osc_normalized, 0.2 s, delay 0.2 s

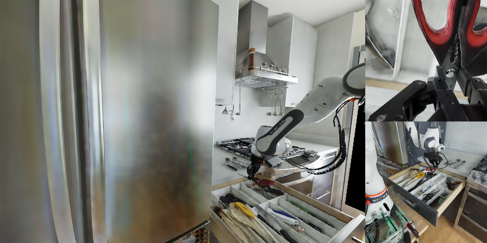R 560 21 24, 20 7 -98, -27 96 1, 24. Camera -52 720 450, 93 -35 -9, -35 -94 2

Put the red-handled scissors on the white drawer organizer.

[0.026, -0.053, -0.152, -0.008, 0.043, -0.069, 1.00]
